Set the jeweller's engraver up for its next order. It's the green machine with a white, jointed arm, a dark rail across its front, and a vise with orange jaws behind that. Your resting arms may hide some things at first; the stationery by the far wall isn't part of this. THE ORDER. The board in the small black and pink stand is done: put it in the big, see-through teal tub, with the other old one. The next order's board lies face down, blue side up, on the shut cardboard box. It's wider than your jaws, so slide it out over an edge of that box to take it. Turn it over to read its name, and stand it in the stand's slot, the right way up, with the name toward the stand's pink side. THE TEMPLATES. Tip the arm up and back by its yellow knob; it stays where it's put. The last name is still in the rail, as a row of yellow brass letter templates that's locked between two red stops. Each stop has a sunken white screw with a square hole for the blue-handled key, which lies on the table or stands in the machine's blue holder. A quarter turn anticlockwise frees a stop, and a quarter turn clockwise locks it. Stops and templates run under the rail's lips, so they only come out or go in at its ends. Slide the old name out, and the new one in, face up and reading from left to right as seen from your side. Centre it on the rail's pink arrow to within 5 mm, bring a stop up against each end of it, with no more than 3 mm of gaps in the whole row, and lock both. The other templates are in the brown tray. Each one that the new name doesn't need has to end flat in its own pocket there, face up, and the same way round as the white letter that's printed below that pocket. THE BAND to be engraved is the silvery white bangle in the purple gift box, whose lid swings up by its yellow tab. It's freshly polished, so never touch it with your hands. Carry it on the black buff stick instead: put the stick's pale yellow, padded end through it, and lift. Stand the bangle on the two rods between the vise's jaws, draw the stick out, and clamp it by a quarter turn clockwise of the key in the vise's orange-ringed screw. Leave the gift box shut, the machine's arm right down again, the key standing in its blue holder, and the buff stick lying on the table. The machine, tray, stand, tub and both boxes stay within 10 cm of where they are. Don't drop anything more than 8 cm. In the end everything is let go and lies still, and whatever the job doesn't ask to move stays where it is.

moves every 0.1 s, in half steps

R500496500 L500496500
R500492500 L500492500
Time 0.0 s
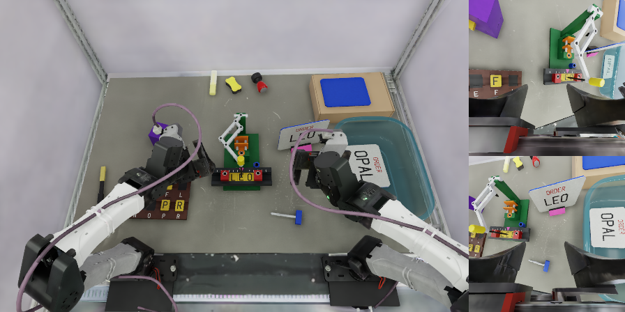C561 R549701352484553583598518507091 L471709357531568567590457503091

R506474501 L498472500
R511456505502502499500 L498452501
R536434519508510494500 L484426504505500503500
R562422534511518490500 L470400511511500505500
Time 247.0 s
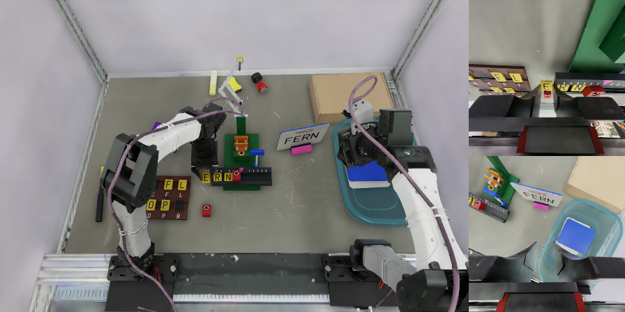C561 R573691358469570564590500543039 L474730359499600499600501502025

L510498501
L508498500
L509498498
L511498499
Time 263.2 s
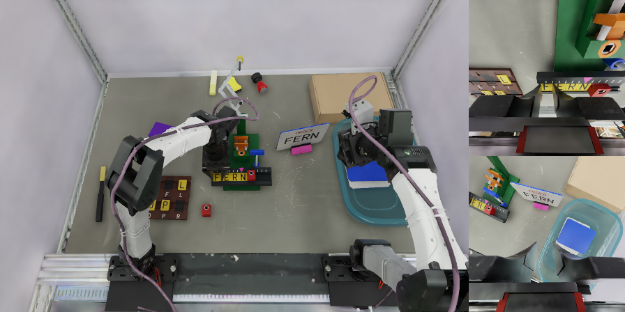C561 R573691358469570564590500543039 L482729359500600507600500499031

L502500499500500498509
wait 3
L502496500
L502492500
L500478500
L500462500
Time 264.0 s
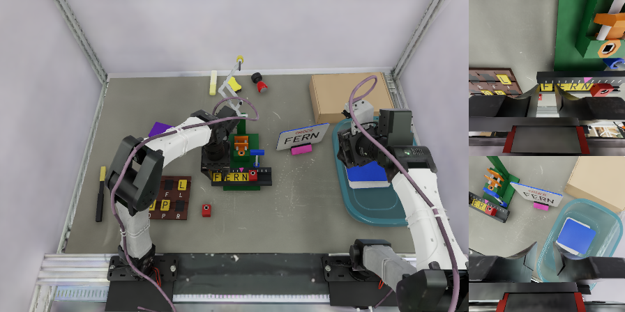C561 R573691358469570564590500543039 L483729359500600507600500499035

L498440493
L494424484498500500500
L482428458
L473430435496500501500
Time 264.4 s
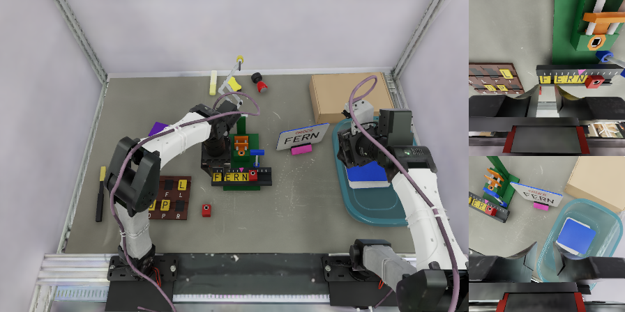C561 R573691358469570564590500543039 L483722359501600506600499499035

L463456408494500500505
L453488385489500501505
L448530380485500502507
L453554391487498503500
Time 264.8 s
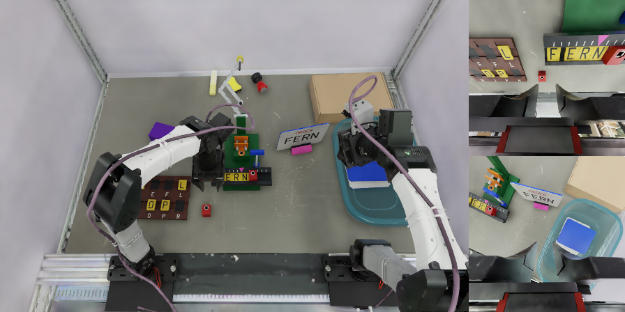C561 R573691358469570564590500543039 L477721343500600501600500498041

L471558427494498500500
L483554452
L495534478503498495500
L498518491503498495500
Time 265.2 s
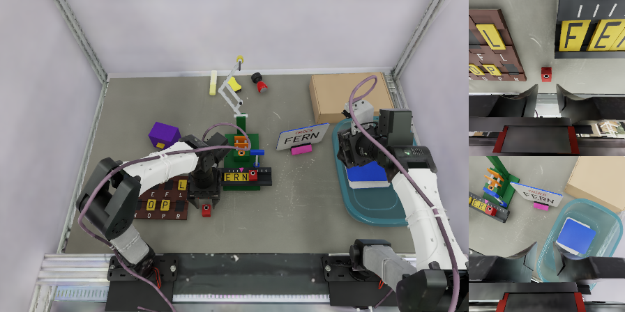C561 R573691358469570564590500543039 L474729335499600498600501498043

L499504498505498495500
L497500497503498495500
L494498492
L490498489
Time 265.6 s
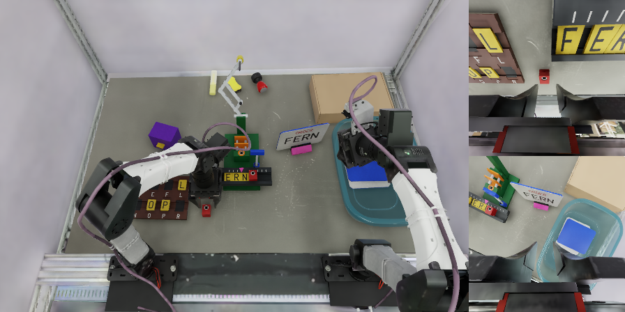C561 R573691358469570564590500543039 L476730335501600499600499499043

L490498491
L490498491
L493498496
L494500499
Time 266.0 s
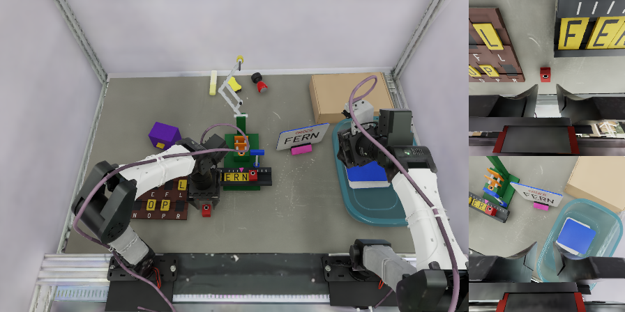C561 R573691358469570564590500543039 L475729334502600500600498499043

L496502499
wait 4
L498504500
L498508500
L496518499
L498526501500502500500
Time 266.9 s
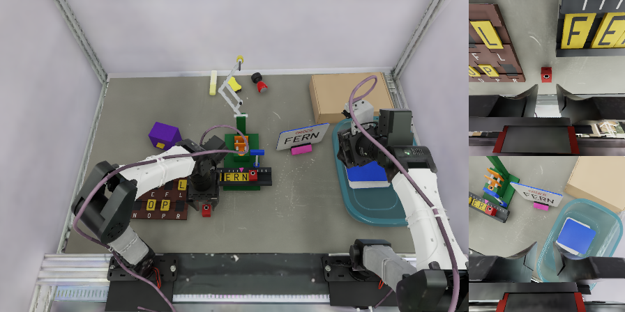C561 R573691358469570564590500543039 L474730333501600499600499499043

L499532504
L500532506
L502532507
L502530507
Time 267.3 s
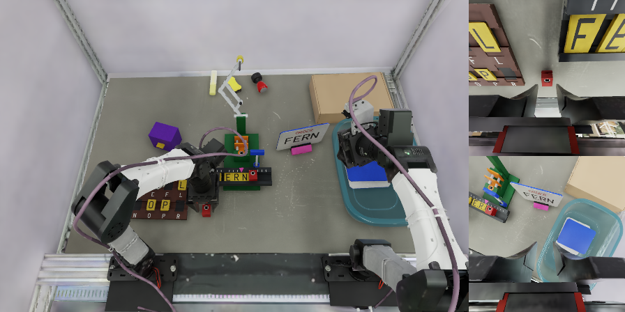C561 R573691358469570564590500543039 L474733334502600500600498499043

L501528504
L499524504
L500518502
L500514502
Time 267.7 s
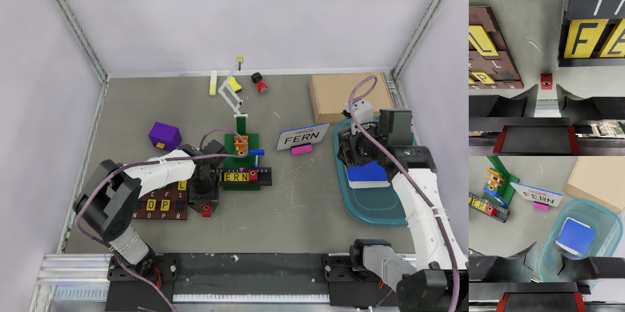C561 R573691358469570564590500543039 L474735334502600501600498500043

L500514502
L498514500
L498514500
L498512500
